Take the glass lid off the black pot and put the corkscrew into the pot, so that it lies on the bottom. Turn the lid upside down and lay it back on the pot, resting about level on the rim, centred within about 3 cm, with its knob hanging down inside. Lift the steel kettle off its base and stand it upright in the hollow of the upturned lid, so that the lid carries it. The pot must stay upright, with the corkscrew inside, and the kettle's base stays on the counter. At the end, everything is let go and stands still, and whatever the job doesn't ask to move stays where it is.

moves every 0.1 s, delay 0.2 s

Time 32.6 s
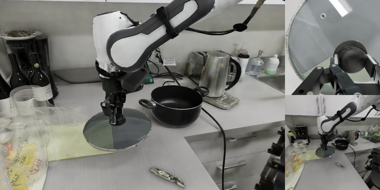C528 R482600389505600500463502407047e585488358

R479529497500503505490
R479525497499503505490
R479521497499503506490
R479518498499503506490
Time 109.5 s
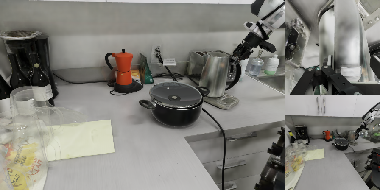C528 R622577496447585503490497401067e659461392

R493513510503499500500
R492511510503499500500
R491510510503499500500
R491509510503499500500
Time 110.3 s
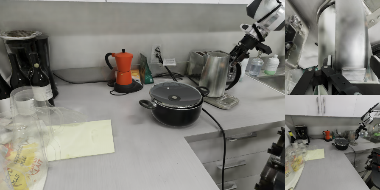C528 R618579496447585503491498400067e658462393

R498508509503500500460
R498508509503500500460
R498507507502500501460
R497506505501500501460
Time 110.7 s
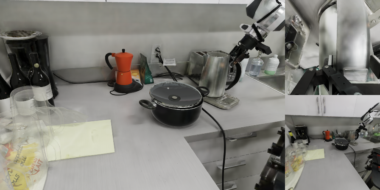C528 R618580497448585504490499400055e658462393

R493506504501500501460
R492505503500500501460
R492505503500500501460
R492505503500500501460
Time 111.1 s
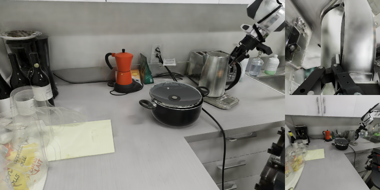C528 R620580498448585505490500400043e659462394

R492505503
R492505503
R492505503
R492505503
R492505503
R492505503
R492505503
R492505503
R492505503
R492505503
R492505503
R492505503
R492505503
R492505503
R492505503
R492505503
R492505503
R494501502
R497497501
R499490499500501501490
R500483498500503501490
R500474494500505501490
R501465490500508501490
R502457482500511501490
R503449474501513501490
R502444470501513501490
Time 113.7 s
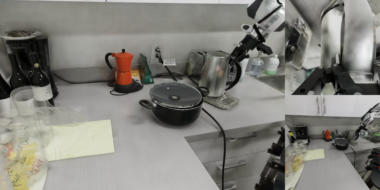C528 R620580497448585506486499401043e659460392

R502442467501512501490
R501450473501509501490
R500459480501506501490
R500467487501505501490
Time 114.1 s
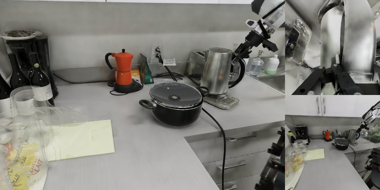C528 R621572491449585511477499403043e658455385

R500472492501504501490
R499473495501503501490
R499473496502503501490
R499473497502502501490
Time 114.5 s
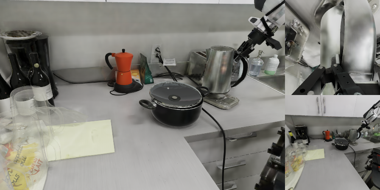C528 R621571489449586511476498403043e657452381

R499476498
R500482499
R501490499
R501497499
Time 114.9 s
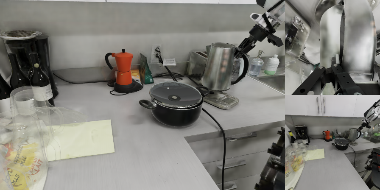C528 R621564488449585514473500404043e657450378

R501502500
R500504501
R499503502
R499503504
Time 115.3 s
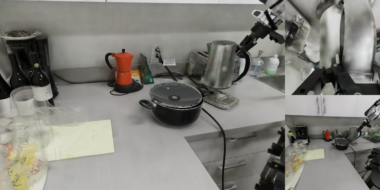C528 R621563487449585514473500404043e657449376

R499502504
R499502504
R499502504
R499501505
R499500505
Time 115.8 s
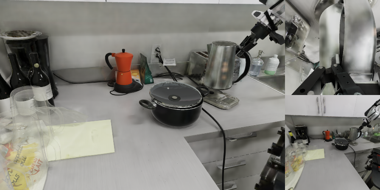C528 R621564487449585514473499404043e657449376

R499500504
R500500503
hold
hold
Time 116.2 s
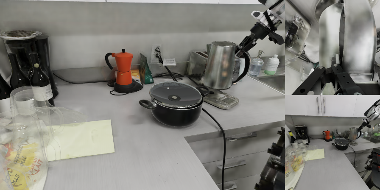C528 R621564488449585514473500404043e657449377

hold
hold
hold
R500489495500500501490
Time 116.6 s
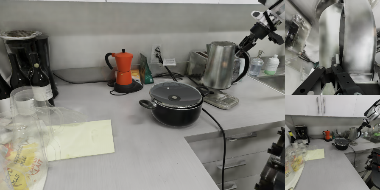C528 R621564488449585514474500403043e657449376

R500478492
R495459484500500503490
R491443476500500504490
R476438466500499503490
R463440458500499502490
R456455455
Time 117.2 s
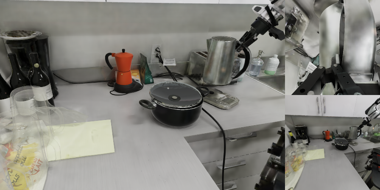C528 R618553486446583513477500403043e656446371

R455470455499500500490
R458481458
R473490468
R476493472499503500490
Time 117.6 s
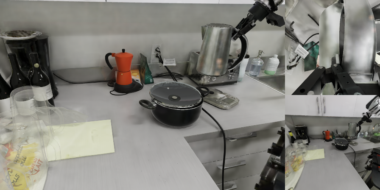C528 R603541476444582510482500402043e653442360

R475493474499503500490
R470492474500502500490
R475493479500503500490
R472494478501503500490
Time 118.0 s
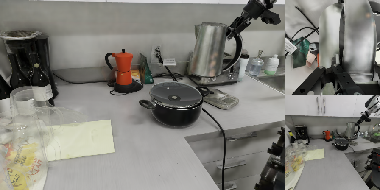C528 R594539468444583507485498401043e651441355

R471497477501504500490
R468498475501503500490
R475499479501504499490
R474501479501504499490
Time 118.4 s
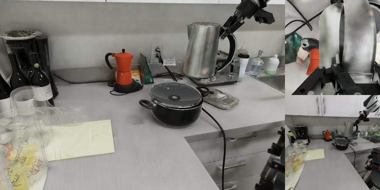C528 R584539462443582505488498401043e650440352

R473504479502504499490
R470506477502503500490
R477505482501504500490
R478508483501504500490
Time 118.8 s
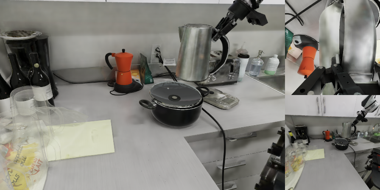C528 R574540455444582504491498400043e648440351

R481510487501504500490
R482511490502504500490
R483512492501504500490
R486511495501505500490
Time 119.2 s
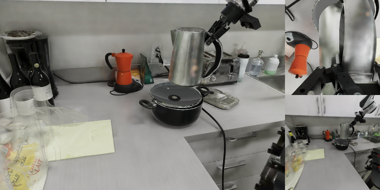C528 R566543449443582503492498400043e647440350

R490511499501505500490
R493510501501505499490
R495509503501505499490
R496509503501505500490
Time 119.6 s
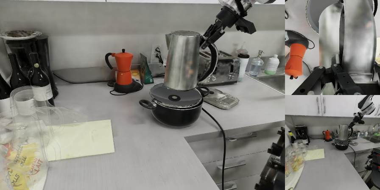C528 R561547446443582502493498400043e646440351

R496508503501505500490
R495508503501505500490
R495508503502505500490
R497505503502505500490
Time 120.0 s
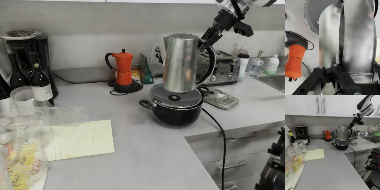C528 R560549446443582502492498400043e645441353

R498503503502504500490
R501501503502504500490
R501499504502504500490
R502499504502504499490
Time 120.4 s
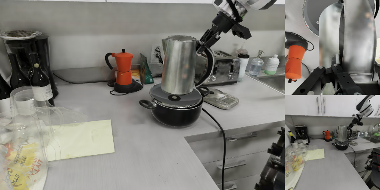C528 R559551446443582503492498400043e645441354

R502499504502504499490
R502499503501503499490
R501500501
hold
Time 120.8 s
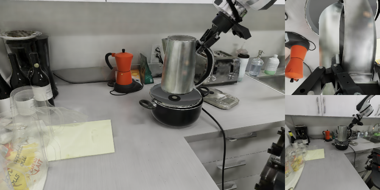C528 R559551447444582505490499401043e645441354

hold
hold
R502499499
R502499500
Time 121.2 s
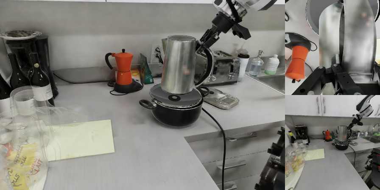C528 R559551447444583505489499401043e645441354

R502499500
R502499500
R502499500
hold
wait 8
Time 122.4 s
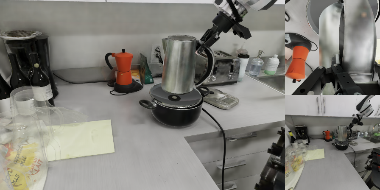C528 R559550447444583506488499401043e645441354

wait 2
R499507499
R500514498498499501490
R500513499
R499517500
R497518502498499501490
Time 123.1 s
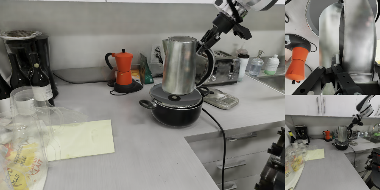C528 R560552446445583505489498401043e645441354

R496518503
R496517504
R495516505
R495515506
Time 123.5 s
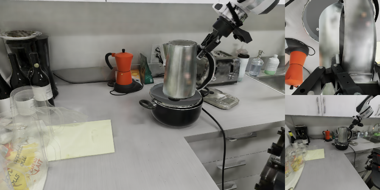C528 R561556445445584503489496401043e644442356

R495512506
R495512506
R494513506
R494511506
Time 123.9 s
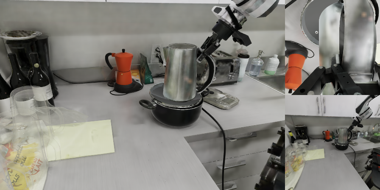C528 R561558445446584502489495401043e644442358

R494509505
R494507505501500503490
R494505505501500503490
R494504505501500503532
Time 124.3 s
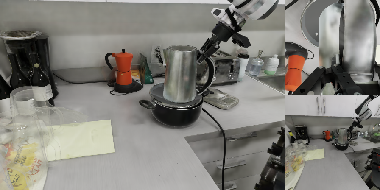C528 R561560445446584502489495401043e644443359

R494504505501499503532
R494504505501499502532
R496507503501499501525
R500512498499499499516
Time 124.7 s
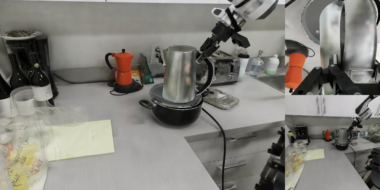C528 R560558447443582504489497401059e644443359

R502516496499499498507
R503515495
R503512496
R503507497
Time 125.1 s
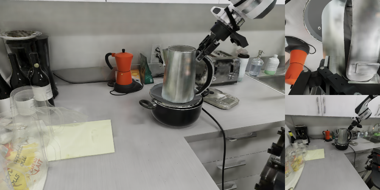C528 R559559447443582503489497401075e644443360

R503502498
R503499498
R503498499
R503498498
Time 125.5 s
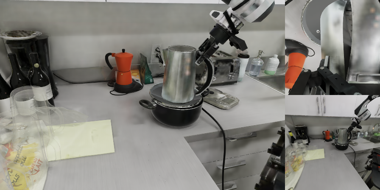C528 R559562447443582503490496401075e643444362

R503498498
R503498498
R502498498
R502498498
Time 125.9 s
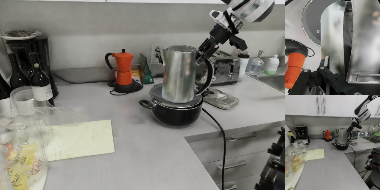C528 R559562447444583503490497401075e643444362

R502499499
R502499499
hold
hold
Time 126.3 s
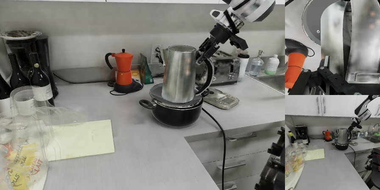C528 R559561446444583503490497401075e643443361

hold
hold
hold
R507492500
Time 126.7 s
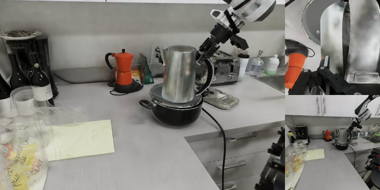C528 R559561446444583503490497401075e643443361

R514483499
R525472498
R533464495
R538464493
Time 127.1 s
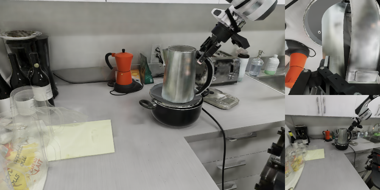C528 R562558447444583504489497401075e644442358

R537469492
R533476491
R526483491
R519488492
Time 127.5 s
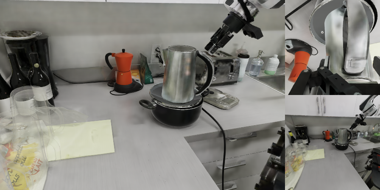C528 R573549447444583504488497401075e647440349

R515491494
R512492495
R511493496
R510493497
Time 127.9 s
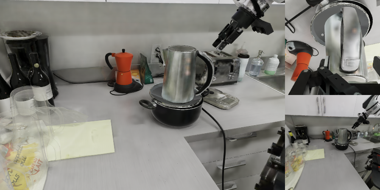C528 R578546445445583504488497401075e648439343

R509493497
R509493497
R508493498500498502500
R506494498500497502500
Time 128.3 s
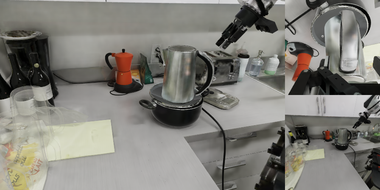C528 R581545445445584504487496401075e649439341

R503496498500497502500
R501497499500497502500
R500498499501497501500
R500497499501497501500
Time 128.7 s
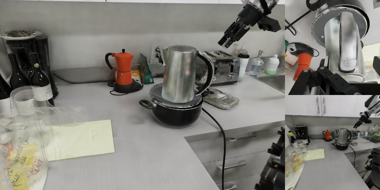C528 R583544445445583504487496401075e649439340

R500497499501497501500
R500497500501497501500
R500498500
hold
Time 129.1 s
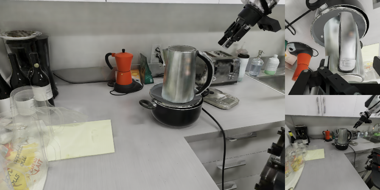C528 R583544444445583503489496401075e649439340

R498499501
R498499501
R498499501
R498499501
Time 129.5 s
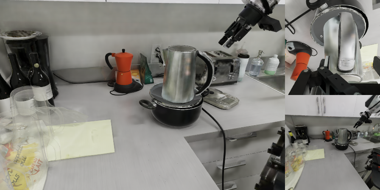C528 R583544444445583503490497401075e649439340

R498499501
R498499501
R498499501
R498499501
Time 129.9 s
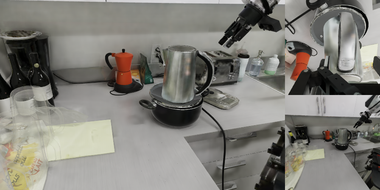C528 R583544444445583503490497401075e649439340

R498500501
R498500501
hold
hold
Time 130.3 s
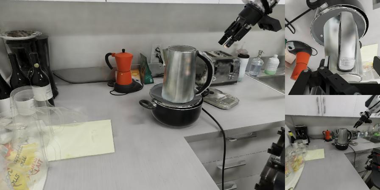C528 R583543444444583503490497401075e649439340

hold
hold
hold
hold
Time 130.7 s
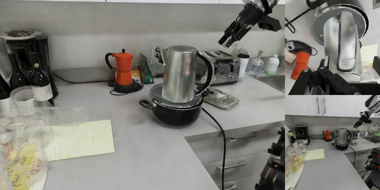C528 R583543444444583503490497401075e649439340

done
